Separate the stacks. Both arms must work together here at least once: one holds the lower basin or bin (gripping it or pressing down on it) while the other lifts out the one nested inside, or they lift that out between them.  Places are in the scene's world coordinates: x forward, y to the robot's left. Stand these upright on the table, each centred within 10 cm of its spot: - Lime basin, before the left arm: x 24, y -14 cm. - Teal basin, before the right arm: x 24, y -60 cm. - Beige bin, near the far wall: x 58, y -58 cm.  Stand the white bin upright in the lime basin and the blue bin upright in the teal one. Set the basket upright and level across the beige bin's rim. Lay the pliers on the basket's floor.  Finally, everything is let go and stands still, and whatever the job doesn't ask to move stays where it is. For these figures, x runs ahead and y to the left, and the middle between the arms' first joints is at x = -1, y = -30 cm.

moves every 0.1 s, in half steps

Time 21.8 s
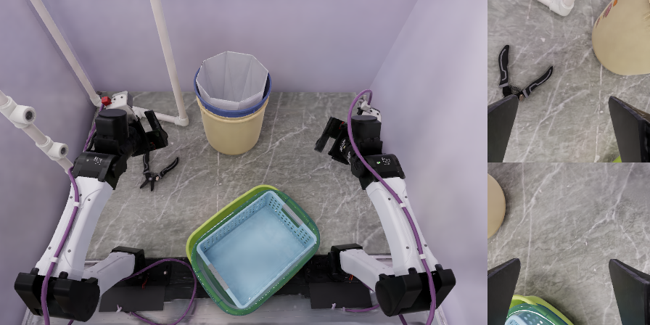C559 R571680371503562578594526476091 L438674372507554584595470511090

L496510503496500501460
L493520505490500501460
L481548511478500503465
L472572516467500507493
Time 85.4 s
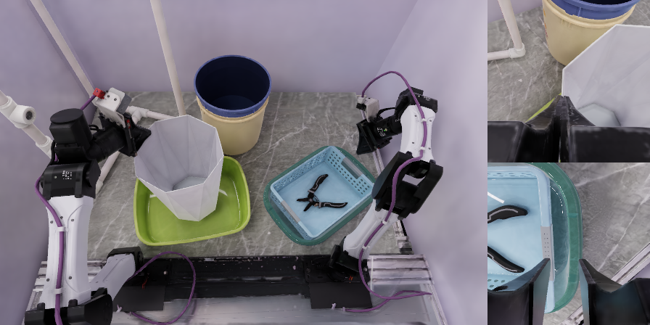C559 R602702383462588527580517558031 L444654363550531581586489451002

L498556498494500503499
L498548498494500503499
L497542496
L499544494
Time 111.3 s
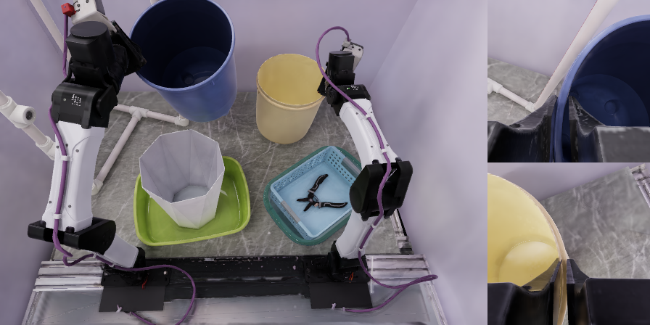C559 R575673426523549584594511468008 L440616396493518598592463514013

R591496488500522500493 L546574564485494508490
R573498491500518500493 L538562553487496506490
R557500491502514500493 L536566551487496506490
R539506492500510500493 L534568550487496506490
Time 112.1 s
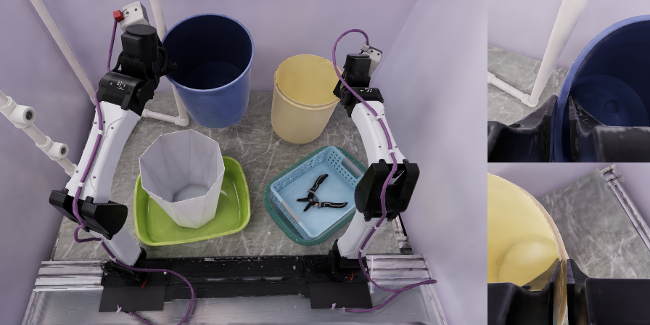C559 R588675425531549581590511459008 L451633409491529595594470518013

R512524496 L542578548485496510490
R510514499 L536564539489498508490
R510508499 L534570541487498508490
R510504499 L533572542487498510490
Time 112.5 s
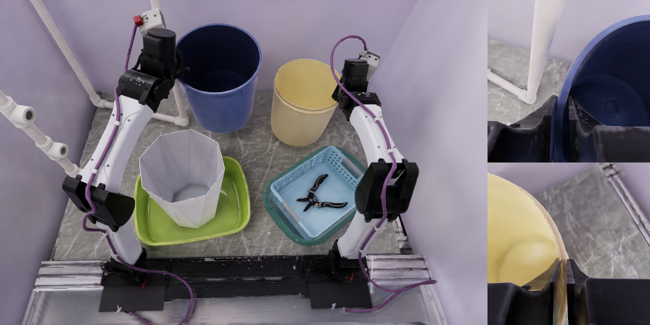C559 R588679425531550581590511459008 L456642415490534594594473520013

R510506499 L535578547485498510490
R510504499 L532568538487498510490
R510504499 L531572534487500510490
R512504496 L527564530489498510490
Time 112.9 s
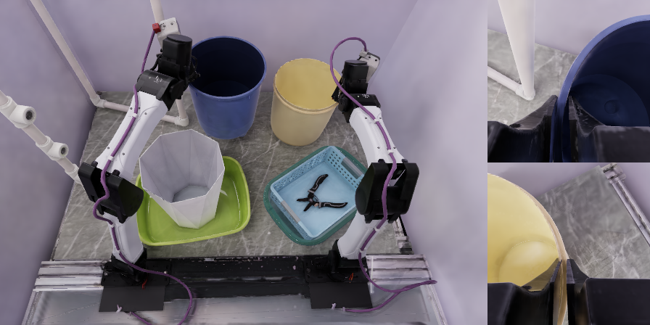C559 R588679425531548582590511459008 L461653420489540591595478521013

R512506496 L522548525493498509490
R512506496 L517564520493498509490
R510506497 L512570512493500507490
R508504497 L505568505495500507490
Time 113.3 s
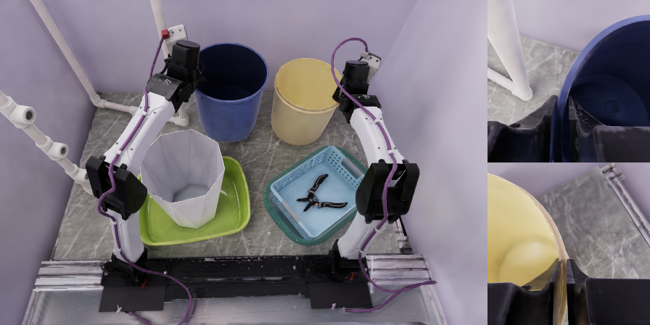C559 R589679425532548582590512458008 L463663424487542590596481522013

R506504497 L502544500497500505490
R504504497 L499520496
R504504497 L499502496506500501490
R504504497 L499504494506500501490
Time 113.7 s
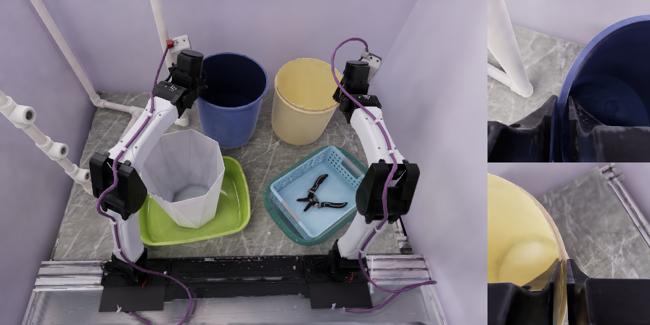C559 R589679425532548582590512458008 L464670425487544589596482523013

R504504497 L499504490
R504504497 L496498488
R502504498 L496490488
R502504498 L496490486
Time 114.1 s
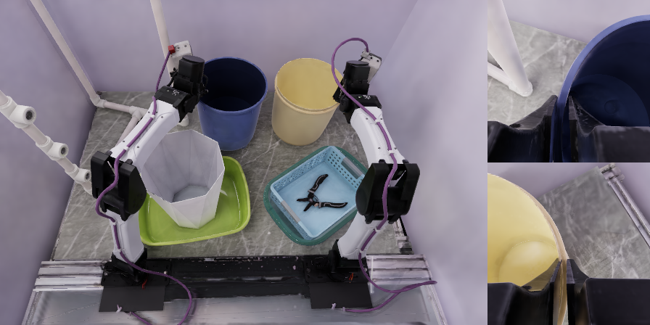C559 R590679425532548582590512458008 L464674425487544589596482523013

R502504498 L496490486
R502504498 L496488486
R502504498 L496488486
R502504498 L496488486
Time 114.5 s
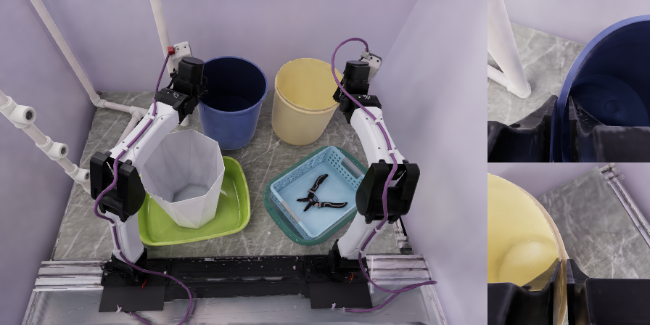C559 R590679425532548582590512458008 L464674425487543590596481523013

R502504498 L496488486
R502504498 L496488484
R502504498 L496488484
R502504498 L496488486
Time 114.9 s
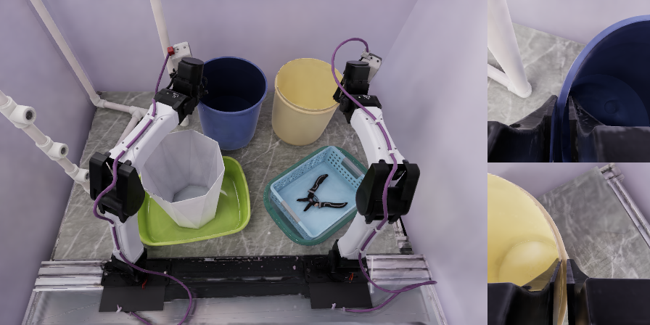C559 R590679425532548582590512458008 L464674424487542590595481523013

R502504498 L496488488
R500504500 L497496492
R500504500 L497504494
L497510496497500505490
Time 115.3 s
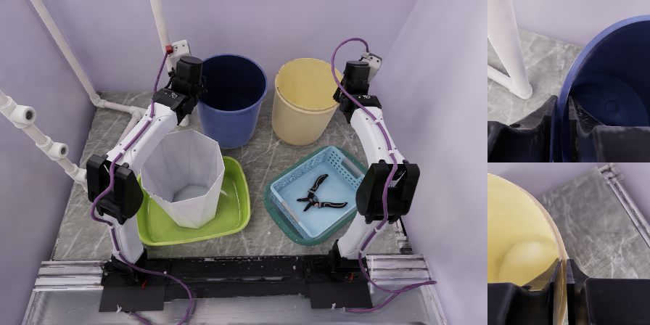C559 R590679425532548582590512458008 L463671424487541590596481522013

L500512498495500505490
L500512498
L500508500
L500504502
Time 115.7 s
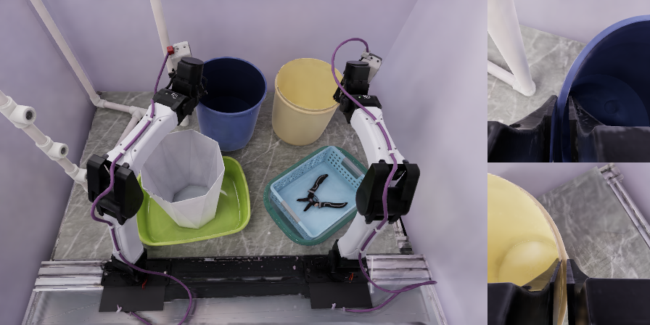C559 R590679425532548582590512458008 L463673423486542590596483523013

L501502504
L501500506
L503500506
L503500506
R500502500498500500533 L501500506502500498528
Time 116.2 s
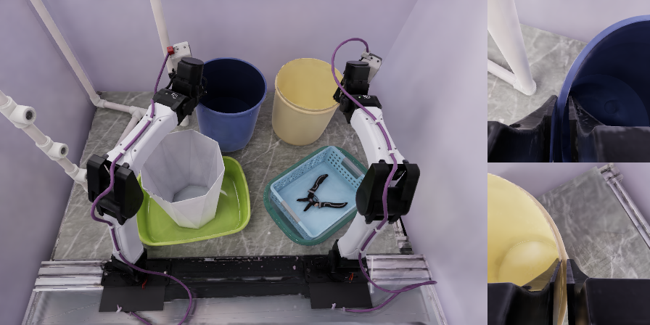C559 R590679425532548582590512457009 L463673423486543589596483523013

R500502500498500500533 L501500506502500498528
R498504500498500500529 L503500506502500498526
R496504501 L500506502
R494504501 L500510500
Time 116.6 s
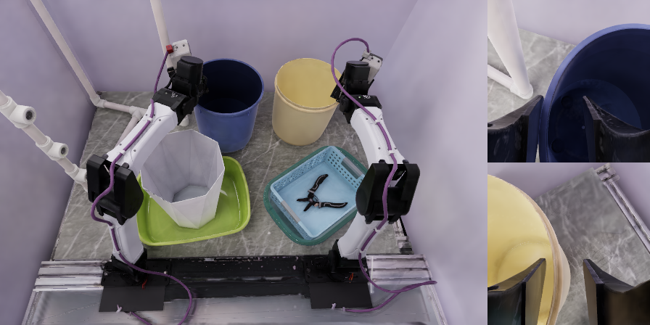C559 R591679424534548581589511456040 L464671423487540590596481523040

R494504501 L500514498
R494502501 L500514498
R496488503 L496500499
R496472503 L493486497
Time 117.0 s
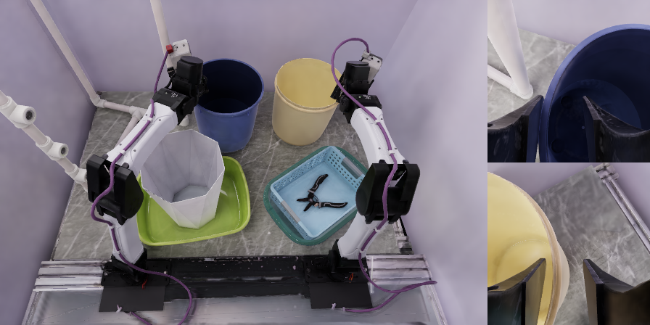C559 R591678424534548581589511456040 L464670423487540591596481523040

R500442502 L489456496
R504426499 L485438494494502503500
R502428471494502499481 L494432471493504505460
R500442443488506498481 L500442447487506508460
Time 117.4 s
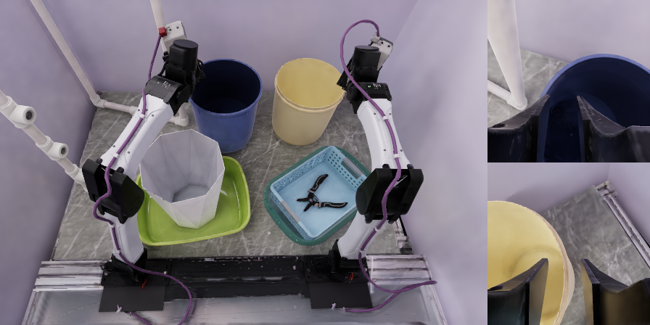C559 R591663424534544583589513457029 L463654423488534593595476521014

R494488416481512495486 L515484425484508513473
R489510397481516493500 L529504409484510513500
R483512387487520492500 L539512397488512514500
R482512408491516493500 L525512413490508512500
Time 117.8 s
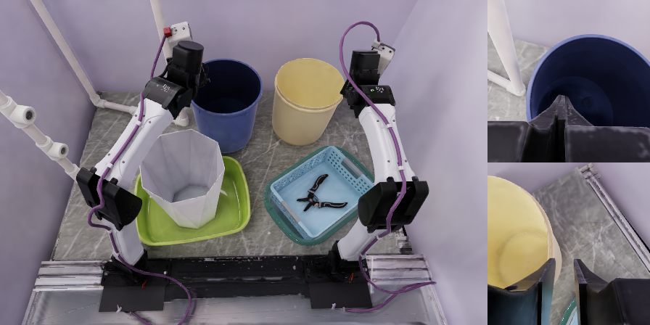C559 R589663411540550577587507451021 L470650413494536593597479515000

R484524418493520491500 L518508418494504511500
R484540421490522489500 L517510423496502511500
R477556412488524488500 L525520413494504513500
R481542428490520489500 L523518426494504511500
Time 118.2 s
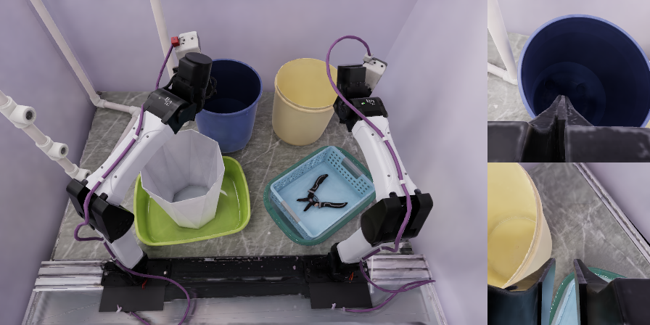C559 R585667400547551572584501445021 L476648402498535594598480510000

R480540432494522489500 L519512426496502511500
R480546436494526489500 L513516425496500511500
R469566430492526487500 L522522414496502513500
R477558441492522487500 L517524427494502513500
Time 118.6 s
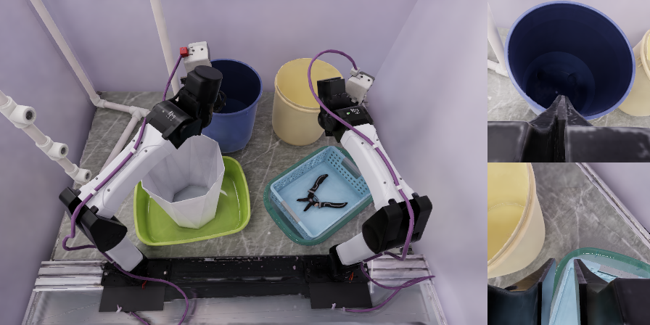C559 R579673392553551567580496440021 L483646391502533594598481505000

R480560446492524487500 L515522427496500513500
R478560451496526484500 L511524428496498513500
R468574450493528483500 L520530418494500515500
R473576457489522483500 L516530429494502515500
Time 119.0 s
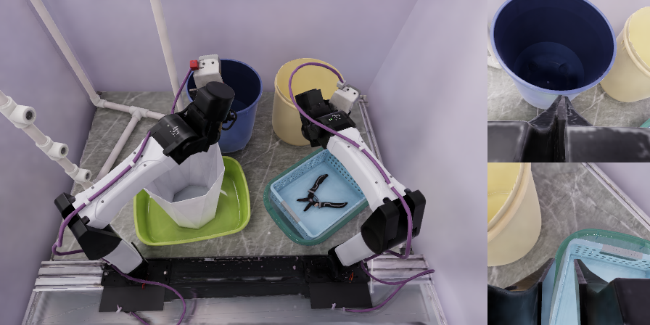C559 R572679387560550563575494434021 L490644381506531595598481500000

R476584463487524482500 L512530431496500515500
R480584463489524479500 L508534430496498517500
R470586462491524477500 L518536420497500519500
R475568467493520479500 L514534431496500517500
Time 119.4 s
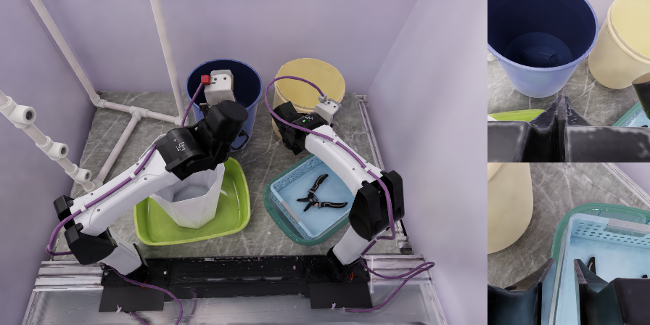C559 R566692384567551554568486429021 L497644370510530595598482495000

R479558471497520480500 L511540436496498517500
R482544474501520480500 L507544436497496519500
R474546476501518480500 L513546425499498518500
R481540479499514480500 L511544436499498518500
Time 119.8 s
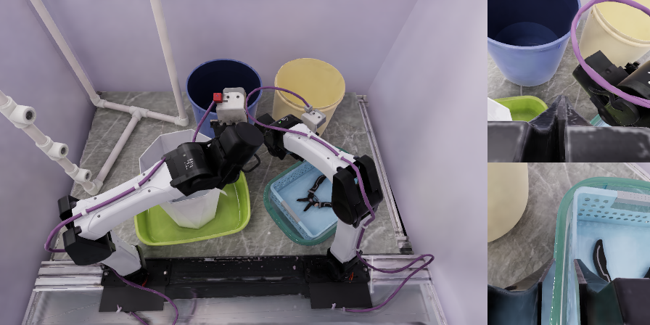C559 R559702382573549548562483423021 L503646359513529595598482491000

R497522480499508482500 L508552442499498520500
R512500484500506484500 L506558447499496520500
R516486487502502486500 L517568437499498522500
R515486490500500486500 L514564445499498522500
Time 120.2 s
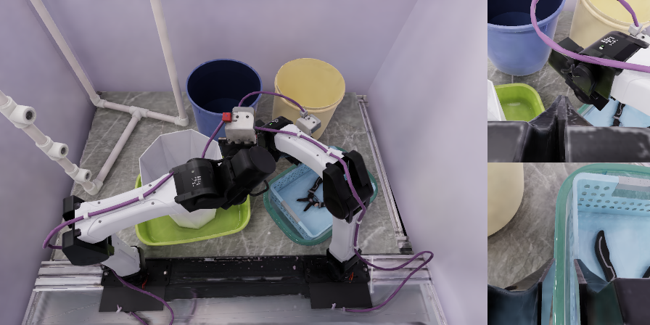C559 R558704381575548545558483421021 L508648350517528595598482488000

R515490492498498484500 L517574449500498524500
R513490490498498484500 L515582453502496526500
R511492492498498486500 L522590444502498528500
R507496493497498490500 L516580455502500528500
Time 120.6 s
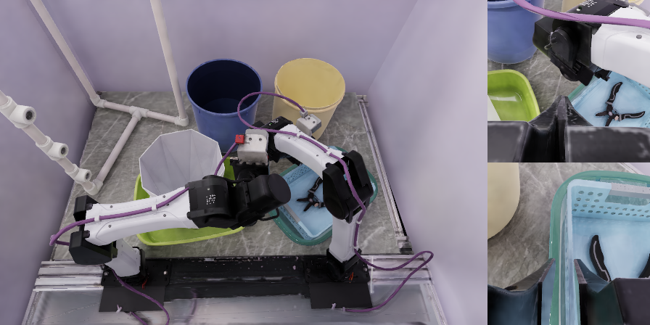C559 R560703380577545545558480421021 L515654341520528594597483485000

R503500495497498492500 L514584459504498526500
R502504498 L511584462506498525500
R500506498 L520590455508498525500
R498508500 L516582461506500525500
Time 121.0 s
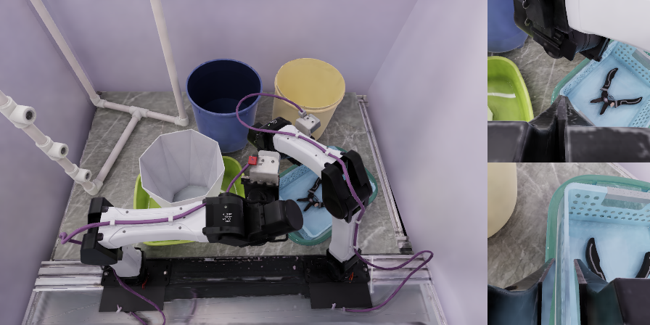C559 R560703380578543545558478421021 L521661333522528593597485482000

R498506500 L515586465506500525500
L510588470508498525500
L515594463510500525500
L512584470510500525500
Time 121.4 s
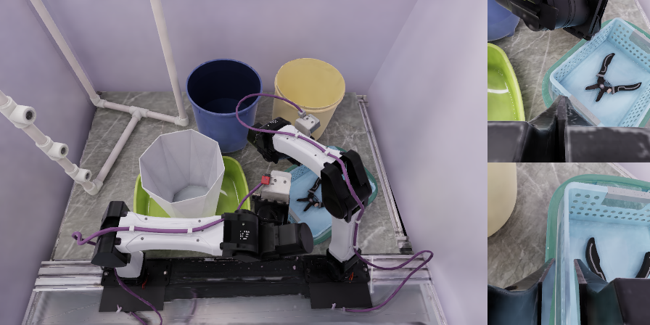C559 R560703380578543545558477422021 L526671327524529593597488479000

L513588476509500523500
L513584480509500519500
L519594477511500519500
L513584480509500519500
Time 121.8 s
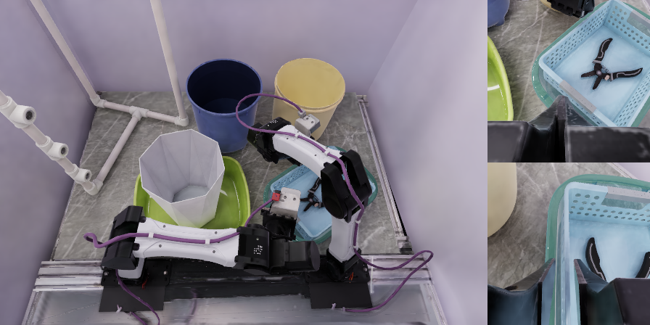C559 R560703380578543545558477422021 L532680323525530592597491476000

L514590484509500519500
L512590488511500517500
L513592490511500517500
L509588491511500519500
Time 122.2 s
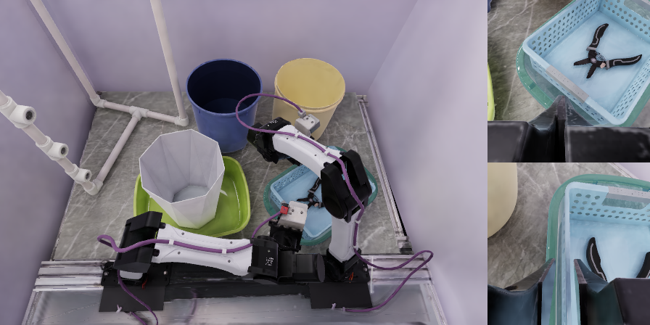C559 R560703380578543545558478421021 L537690320527530592596492474000

L505580493511500519500
L497566496511500517500
L494560499511500519500
L490558500511500521500
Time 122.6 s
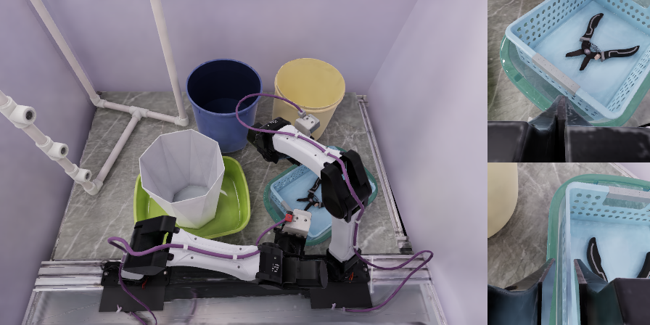C559 R560703380578543545558478421021 L540697318528529591596491473000

L486554500511500523500
L482552503511500523500
L480550503511500523500
L480550503511500523500
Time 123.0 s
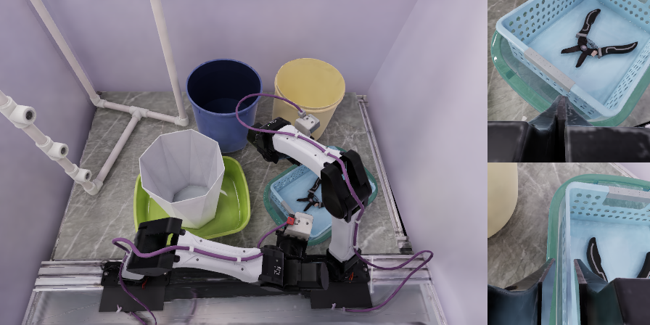C559 R560703380578543545558478421021 L542700318529529591596490473000

L480550501510500525500
L478548501510498525500
L476544502510498525500
L474536504509498523500
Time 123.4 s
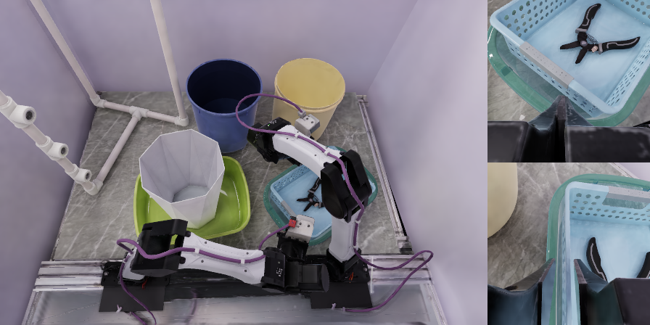C559 R560703380578543545558478421021 L543703318529529591596492472000

L472528504509498521500
L472524504509498521500
L472524504509498521500
L472524504509498521500
L474524504509498521500
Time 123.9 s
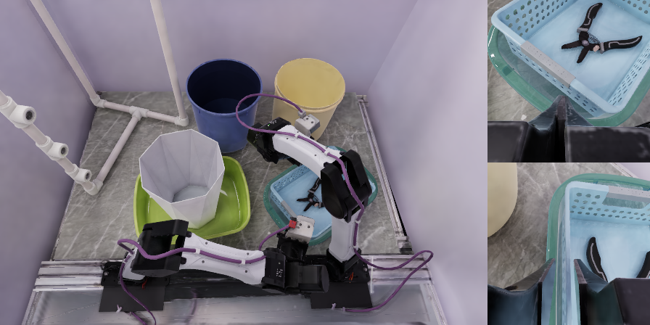C559 R560703380578543545558478421021 L542704318528529592596494472000

L476524504509498517500
L482518505506500513500
L488508504503500508500
L498498502
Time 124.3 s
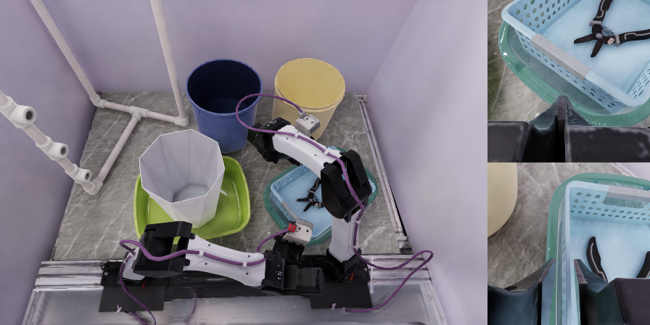C559 R560703380578543545558478421021 L539707318526528593596502473000

L502492502
L504492499
L504494499
L504494499
L504494499
L504494499
L504494499
L504494499
L504494499
R504508497 L505504507
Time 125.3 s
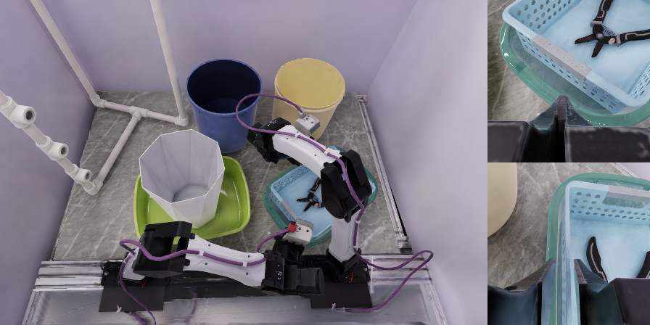C559 R560703380578543545558478421021 L539707318526528593596503473000

R507518493 L504514514
R509530491 L505528519
R507532493 L501546522
R504528497507500505500 L497552521
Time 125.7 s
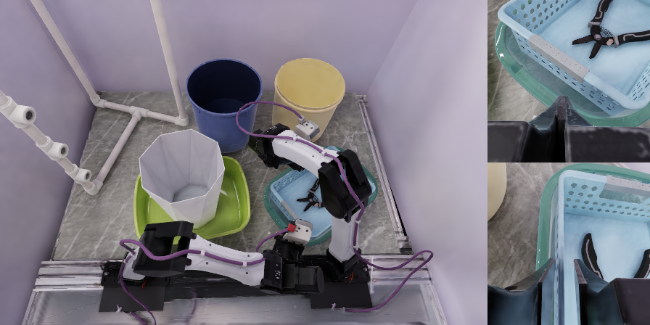C559 R562709377579543544557474422021 L540709319526527593596501473000

R500526502507500507500 L500550516
R500524502509500507500 L503540508
R498524502509500507500 L503534506
R500522502507500505500 L499530504
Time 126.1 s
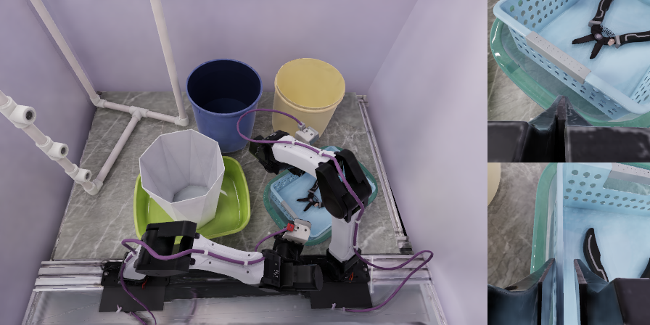C559 R563715376579543544557475422021 L540711320526526593596499473000

R499518504507500505500 L497530505
R497508507507500505500 L495530505497502505500
R495506509507500507500 L495530505497502505500
R495506507507500507500 L495528505497502505500
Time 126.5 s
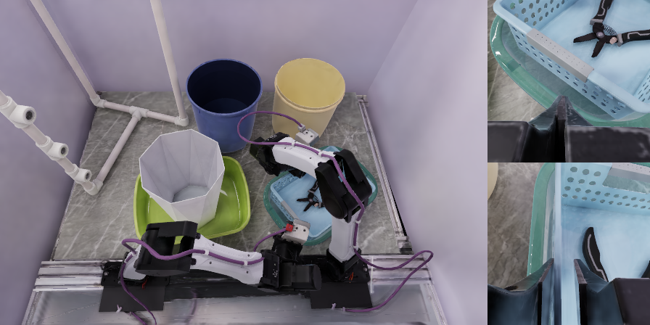C559 R563715376579543544557475422021 L540713321526526593596500473000

R495506507507500507500 L501518504
R495506507505500505500 L502510500
R495506507505500505500 L502506498
R495506507505500505479 L500506498
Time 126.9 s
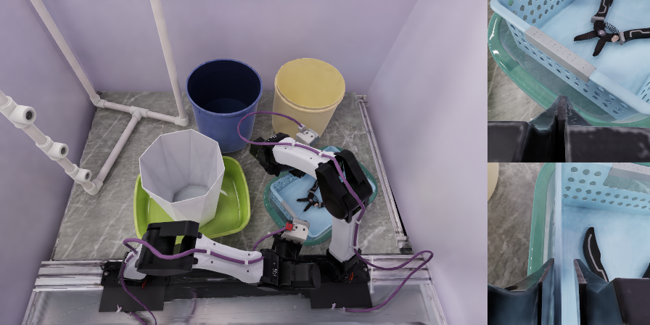C559 R563715376579543545558476422017 L540714321526527593596500473000

R495506507505500505479 L500506498
R497506505503500506487 L498506498
R500504498498500502494 L498506498
R500494500498500502494 L496506499
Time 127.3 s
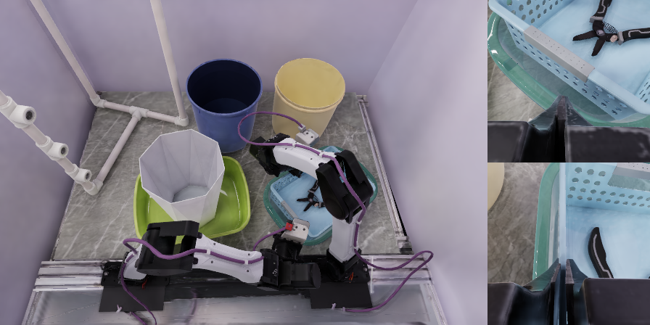C559 R562716377578543546558479421007 L540714321527527593596499472000

R500484498498500500494 L496504499
R500472500 L496504499
R500464500 L496504499
R500456500 L496504499
R500450500 L496504499
R500448500 L496504499
R502442500 L496504499
R504438499 L496504499
